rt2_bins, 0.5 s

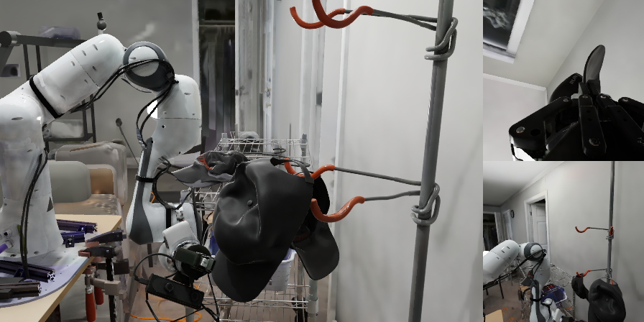R 492 -241 -5, 41 -85 33, 85 24 -47, 6. Camera 575 -1095 417, -3 97 -23, 100 4 0

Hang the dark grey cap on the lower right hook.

0 134 121 117 130 123 127 255
